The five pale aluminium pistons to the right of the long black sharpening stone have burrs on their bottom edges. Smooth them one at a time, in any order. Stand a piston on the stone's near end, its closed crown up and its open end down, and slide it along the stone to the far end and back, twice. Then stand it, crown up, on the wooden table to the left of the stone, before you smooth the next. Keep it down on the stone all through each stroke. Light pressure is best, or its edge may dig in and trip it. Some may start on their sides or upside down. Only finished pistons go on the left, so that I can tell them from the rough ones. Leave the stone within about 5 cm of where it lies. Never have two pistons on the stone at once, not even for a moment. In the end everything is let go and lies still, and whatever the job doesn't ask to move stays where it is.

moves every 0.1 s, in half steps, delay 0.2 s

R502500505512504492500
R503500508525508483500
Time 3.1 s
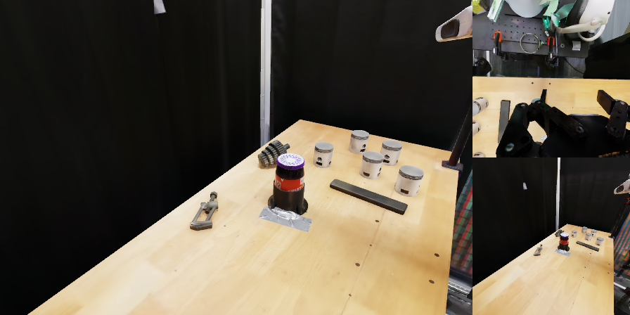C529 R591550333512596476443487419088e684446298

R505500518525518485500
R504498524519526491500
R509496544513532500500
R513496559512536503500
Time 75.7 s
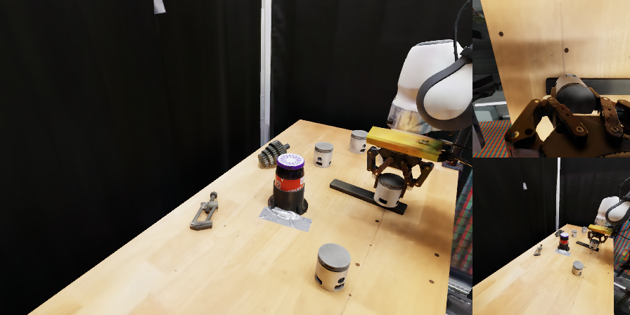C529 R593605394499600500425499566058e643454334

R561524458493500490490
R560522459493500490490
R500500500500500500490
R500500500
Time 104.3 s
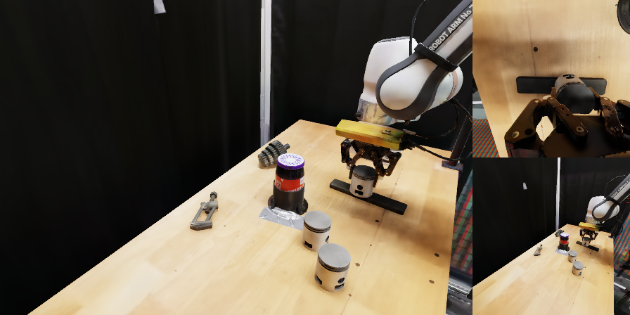C529 R581605406501600499424501565058e635460339

R450508547
R453510545
R457514542
R461510537
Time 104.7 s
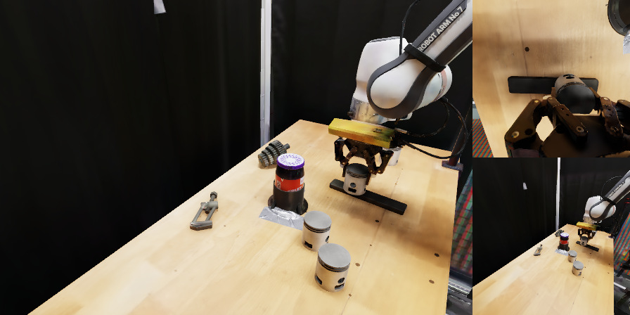C529 R577605409500600499424501565058e633462340

R461508537
R458504540e477528520
R453504545
R458500540
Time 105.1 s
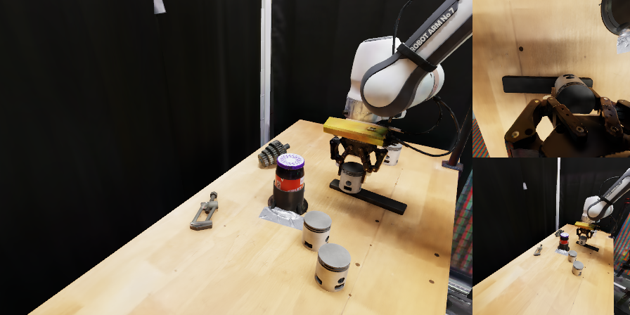C529 R574605411500600500424501565058e631464341

R453504545e474532523
R449508549
R458512540
R467510533
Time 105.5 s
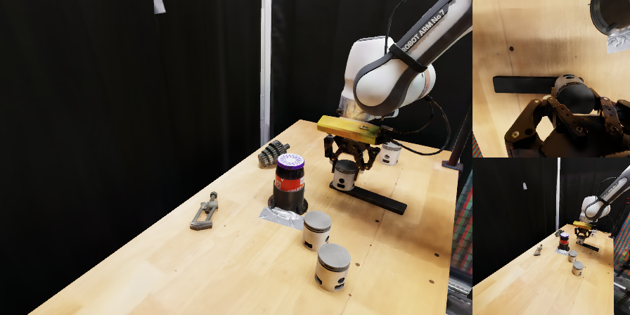C529 R572605414500600500424500565058e630465342

R469514530
R491510509
R512506492
R537506473
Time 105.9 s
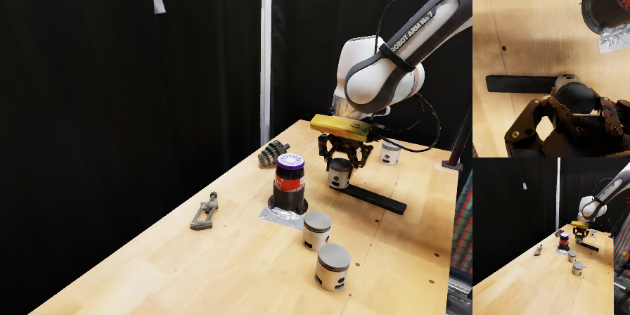C529 R569605416501600499424501565058e628467344

R560506455
R571506446
R580506440495502496490
R582504436492502494490
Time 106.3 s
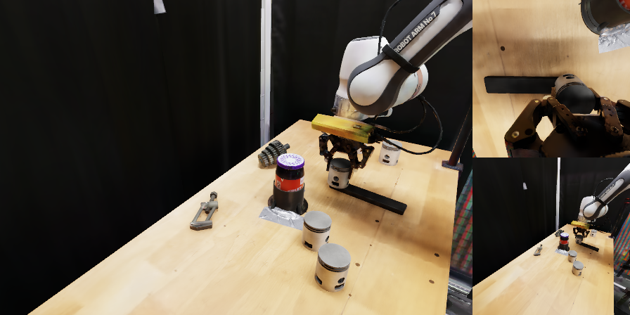C529 R570605416498600502424498565058e629467343

R582508436493502492490e534466478
R591512430493500492490
R590514427491500491490
R585518429491500491490
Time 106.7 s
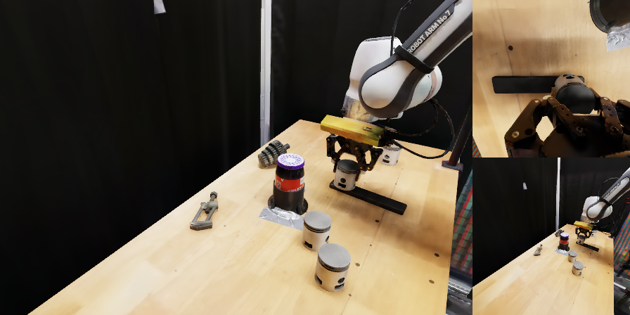C529 R574605413498600503425496566058e631464341

R582520432491498491490
R582524432491498491490
R584522431491498491490
R586516427491498491490e532474477
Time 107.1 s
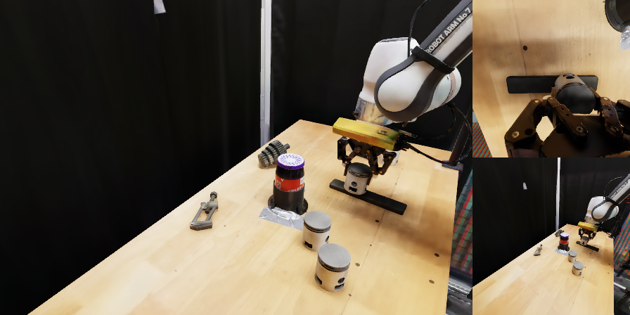C529 R579605408497600503426496567058e635461339

R596520421489498491490
R597518417489498491490
R596520419490498489490e535474476
R606520412488498488490
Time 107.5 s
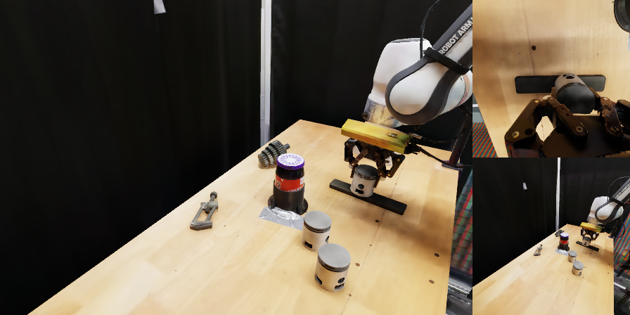C529 R582605406496600504426494567058e637459338

R611520406488498488490e544468472
R612522408488498488490e541470473
R603526415488498488490e534476478
R607524410488498488490
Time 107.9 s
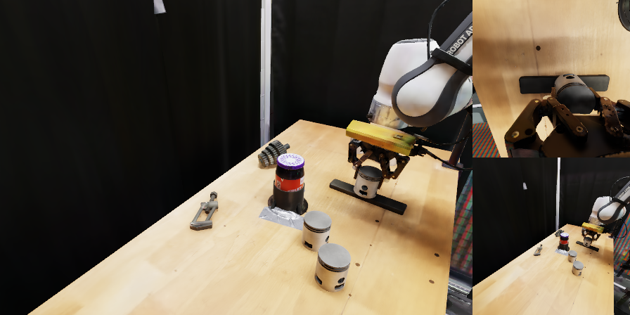C529 R584605404496600505426494567058e638458337

R605522414486498487490e537474477
R607522410486498487490
R609522411484498486490e538474475
R611518410484498486490
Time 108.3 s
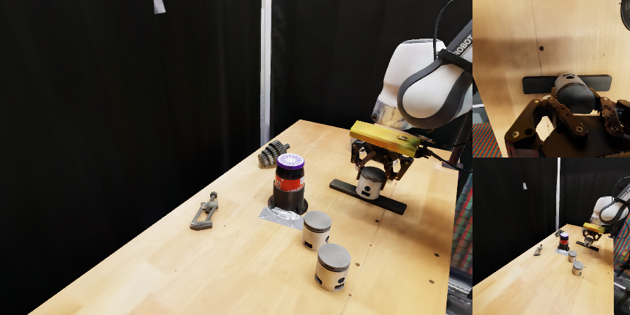C529 R585605403495600506426492567058e639457336

R611518412484498486490e540472474
R610518414484498486490
R602512421484498486490e540474474
R604516418484498486490
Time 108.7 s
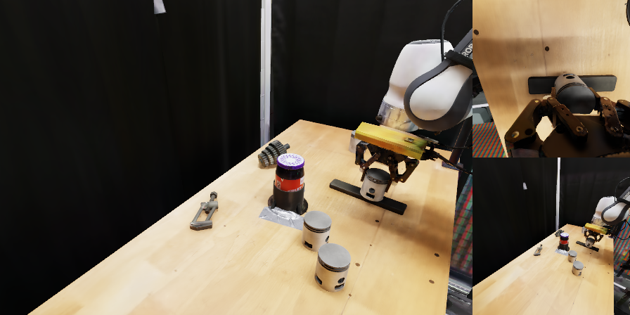C529 R587605401495600506426492567058e640456335

R592516428484498486490e533480480
R591516430484498486490
R579510442486496487490
R576514444486496487490e522486486
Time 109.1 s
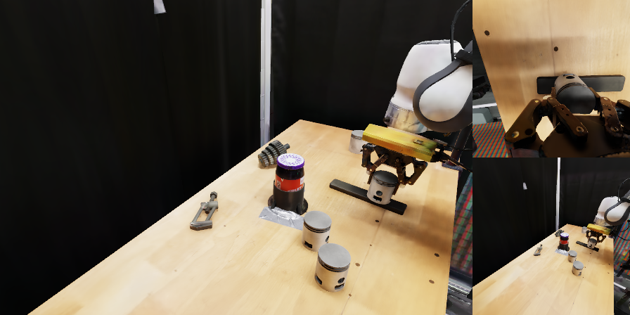C529 R591605397495600505426493567058e642455334

R500500500500500500490
R500500500
R494500504
R494500504
